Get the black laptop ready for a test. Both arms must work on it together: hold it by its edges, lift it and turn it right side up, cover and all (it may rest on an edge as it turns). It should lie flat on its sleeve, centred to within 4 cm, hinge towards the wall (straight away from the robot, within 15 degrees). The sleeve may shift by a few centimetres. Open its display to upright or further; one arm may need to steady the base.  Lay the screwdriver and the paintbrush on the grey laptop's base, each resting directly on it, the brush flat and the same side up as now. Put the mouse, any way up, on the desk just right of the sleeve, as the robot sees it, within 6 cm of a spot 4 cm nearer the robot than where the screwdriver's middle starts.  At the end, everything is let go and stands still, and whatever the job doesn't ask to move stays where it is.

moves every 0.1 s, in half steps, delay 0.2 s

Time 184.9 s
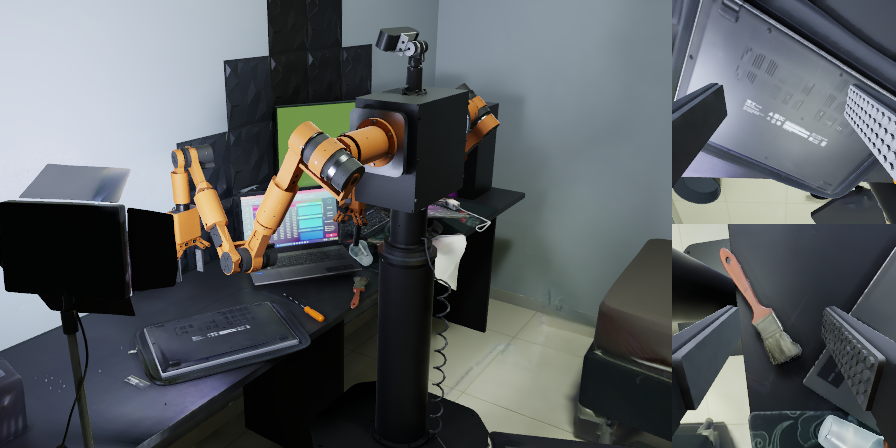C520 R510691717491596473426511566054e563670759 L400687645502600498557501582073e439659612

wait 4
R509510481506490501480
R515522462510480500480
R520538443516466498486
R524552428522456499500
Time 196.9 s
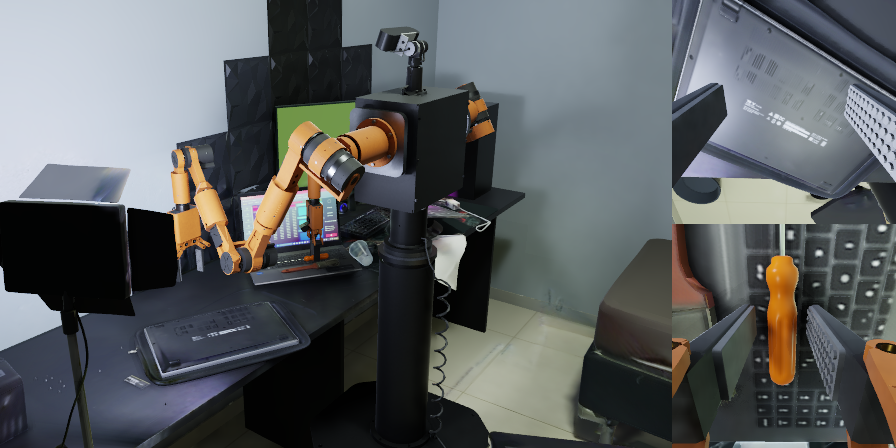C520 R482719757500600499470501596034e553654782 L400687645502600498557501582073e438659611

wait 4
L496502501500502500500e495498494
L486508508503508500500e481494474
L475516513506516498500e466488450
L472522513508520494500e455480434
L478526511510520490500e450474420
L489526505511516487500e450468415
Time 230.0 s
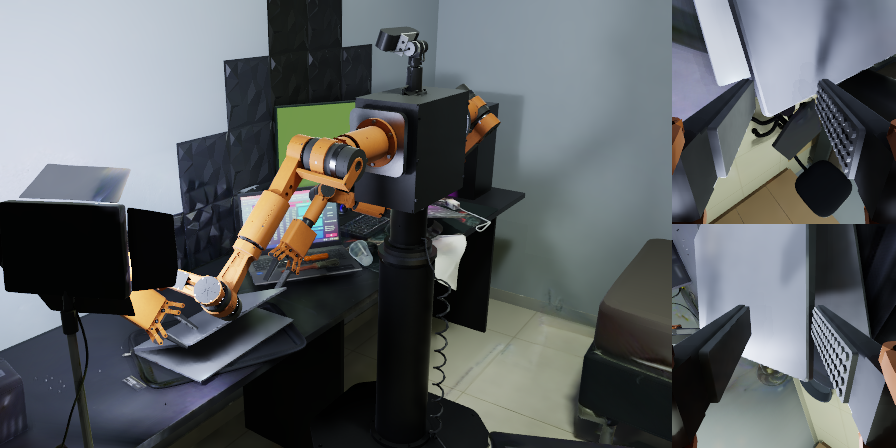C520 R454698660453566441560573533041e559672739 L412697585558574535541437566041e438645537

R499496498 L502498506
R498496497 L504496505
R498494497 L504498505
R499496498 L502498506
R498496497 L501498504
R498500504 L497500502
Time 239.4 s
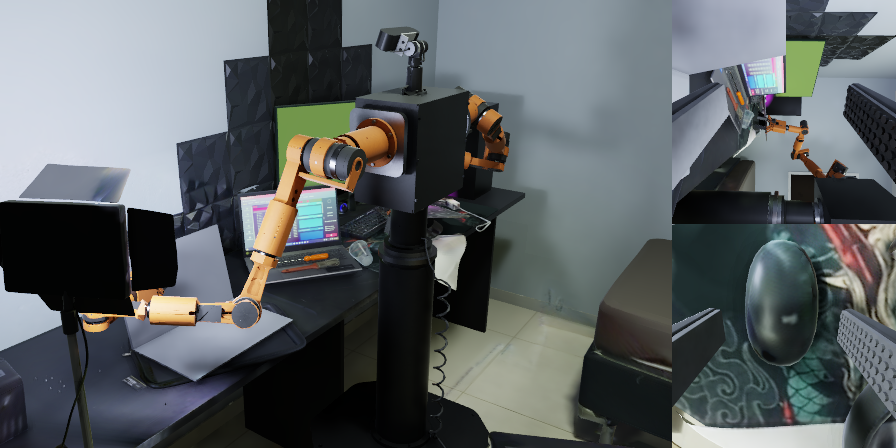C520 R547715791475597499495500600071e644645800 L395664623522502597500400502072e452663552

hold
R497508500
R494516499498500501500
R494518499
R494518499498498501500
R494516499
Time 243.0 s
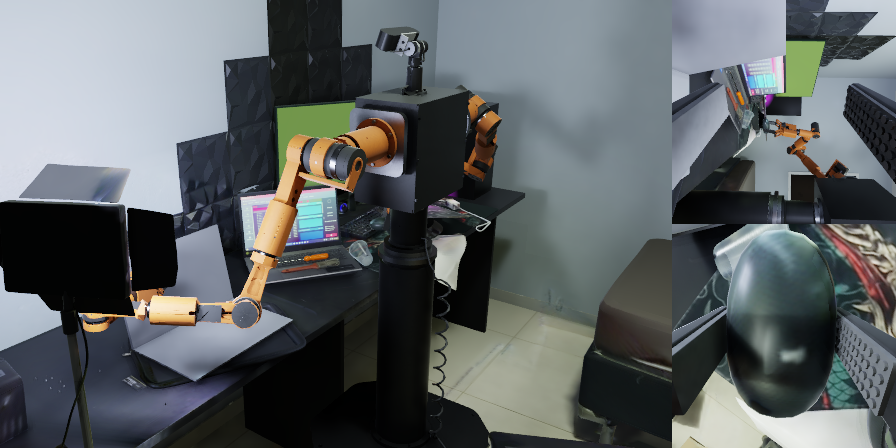C520 R542698776475597497494502600059e628652800 L395664623522502597500400502072e452663552

R431504385e368584363
R430506383
R426506385
R429504389
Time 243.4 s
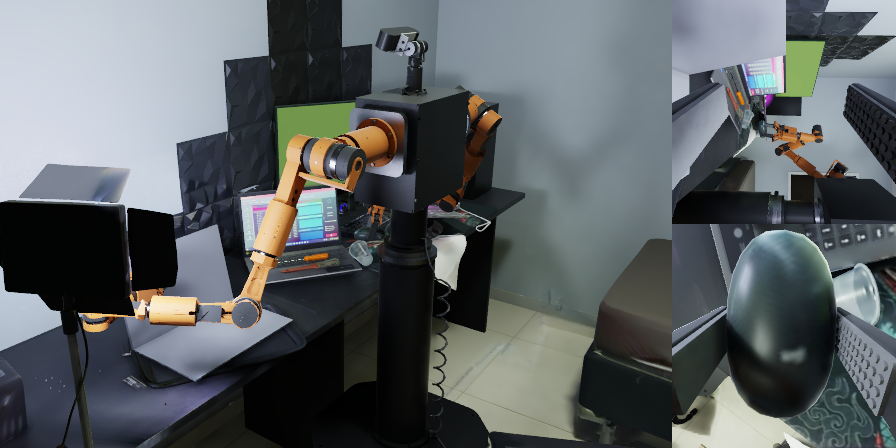C520 R526699751475597497494501600059e597673774 L395664623522502597500400502072e452663552

R432506389
R434508389
R436510391
R436514388
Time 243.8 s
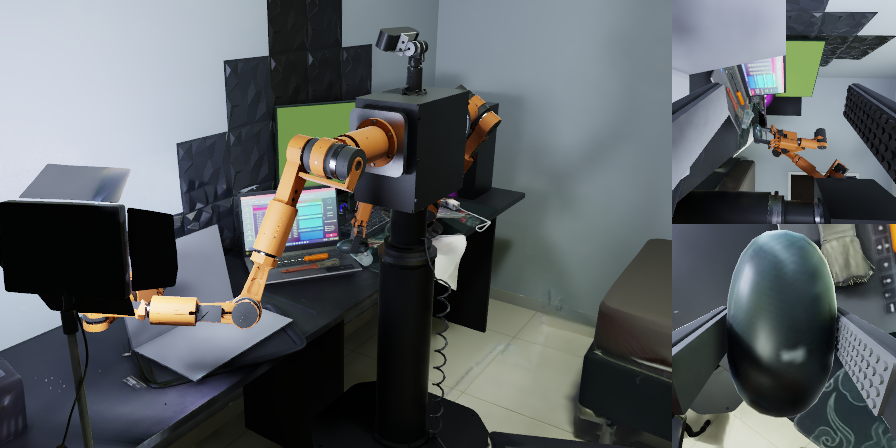C520 R511701727474597497494501600059e578676758 L395664623522502597500400502072e452663552

R438518384
R440526383
R442532384
R447538393
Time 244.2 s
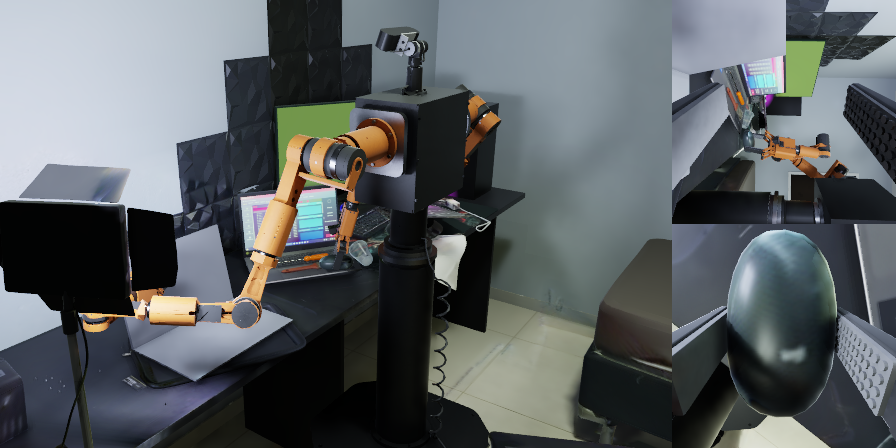C520 R497705703474597497494501600059e565675741 L395664623522502597500400502072e452663552

R450542400
R460546421
R470552438
R481552460
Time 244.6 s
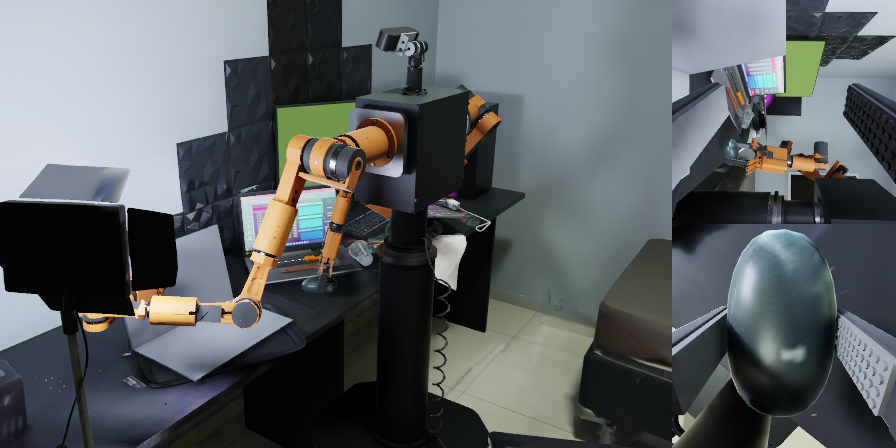C520 R486714681474596497493501600059e559672727 L395664623522502597500400502072e452663552

R490548475e500500493
R495534489e501502502
R499524498
R500510500500500500514
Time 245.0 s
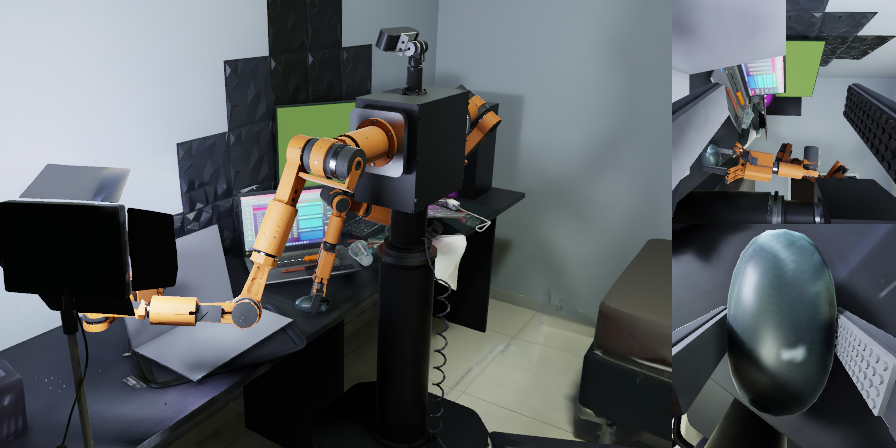C520 R482724673474596497494501600059e559671722 L395664623522502597500400502072e452663552

R500500497500500500514
R500500500500500500511
hold
hold
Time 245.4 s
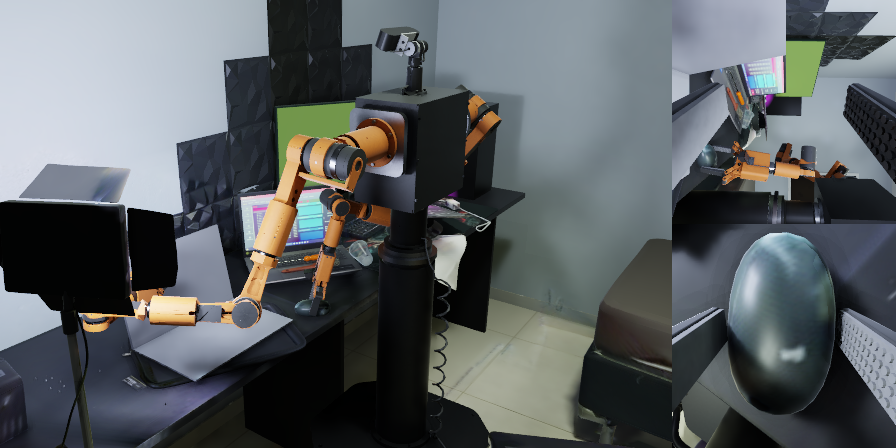C520 R481727673474596497494501600069e560672722 L395664623522502597500400502072e452663552

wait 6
R500478500
R500454500
R503426500501500492500
R506404505503500483500
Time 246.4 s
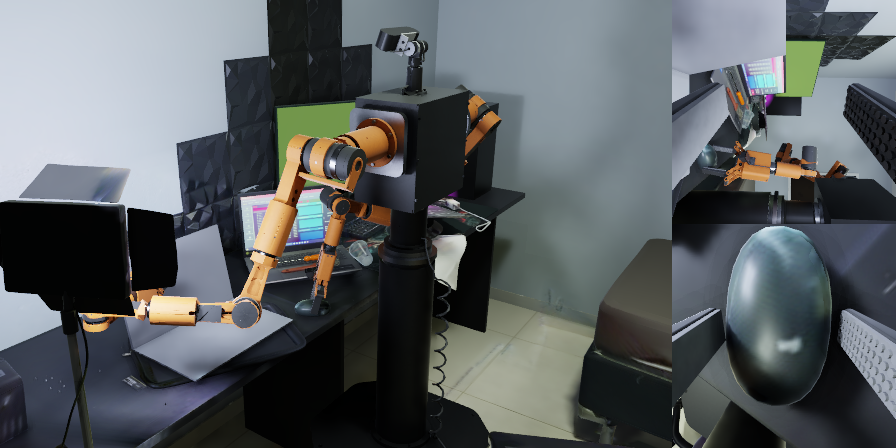C520 R482724674475597498494501600071e558671722 L395664623522502597500400502072e452663552

R505422506501500484500
R506450508501500487500
R502476506501500492500e453470534
R496494505e480488517
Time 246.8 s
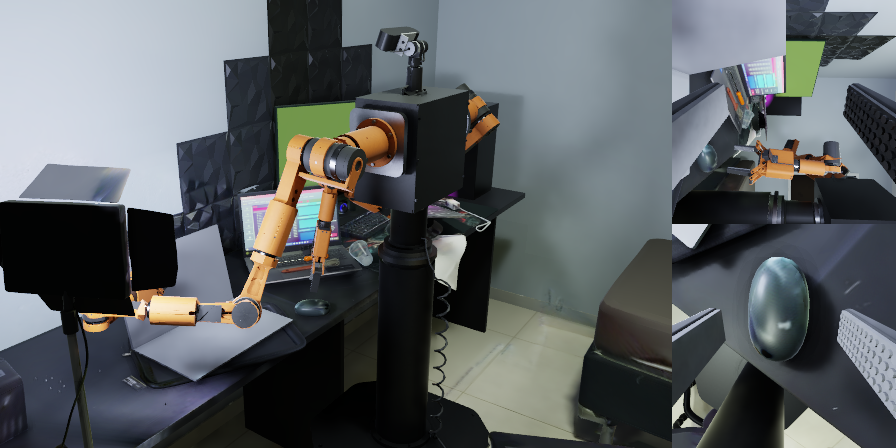C520 R483708674484599498494501600071e548664720 L395664623522502597500400502072e452663552

hold
hold
hold
hold
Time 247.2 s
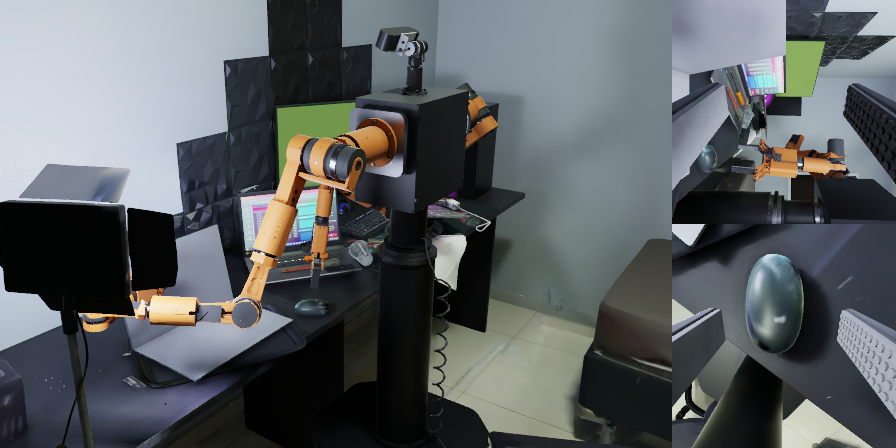C520 R483706675487599499494500600071e543660724 L395664623522502597500400502072e452663552

hold
hold
hold
hold
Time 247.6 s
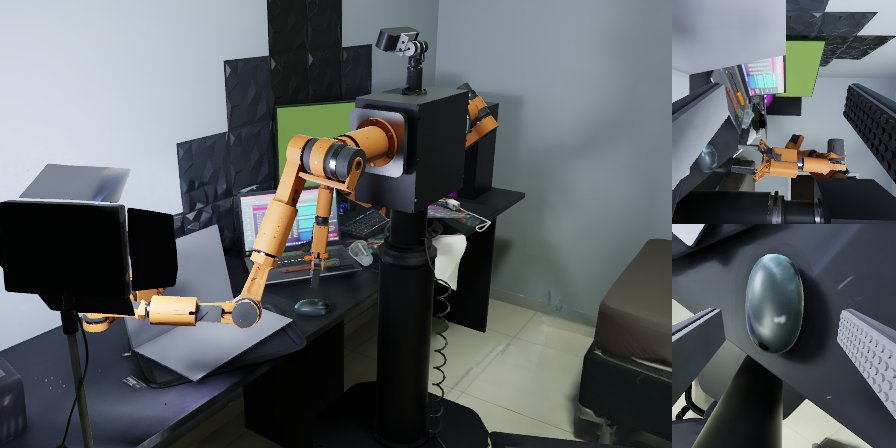C520 R483706675487599499494500600071e543660724 L395664623522502597500400502072e452663552

hold
hold
hold
hold
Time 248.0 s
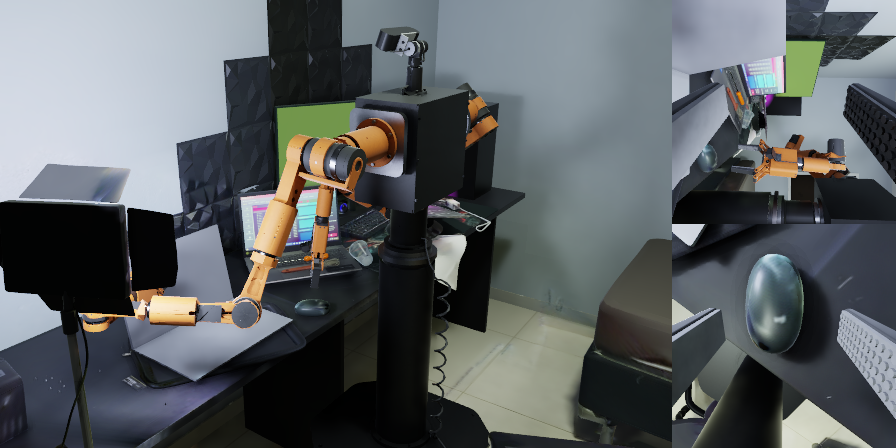C520 R483706675487599499494500600071e543660724 L395664623522502597500400502072e452663552

hold
hold
hold
hold
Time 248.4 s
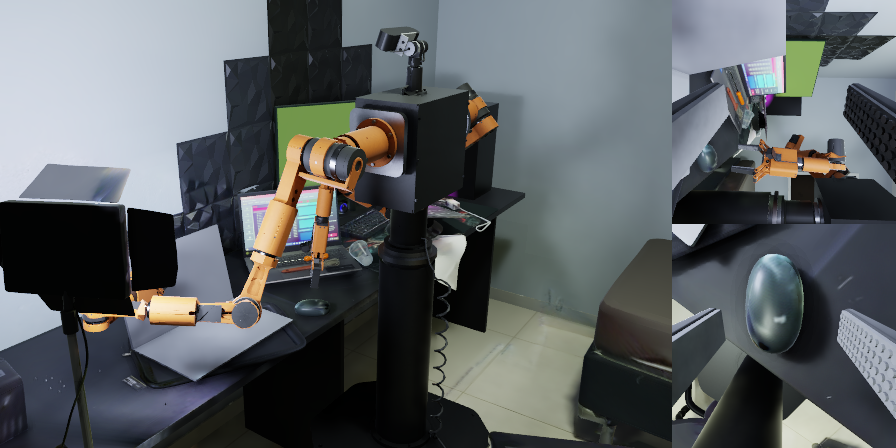C520 R483706675487599499494500600071e543660724 L395664623522502597500400502072e452663552

done
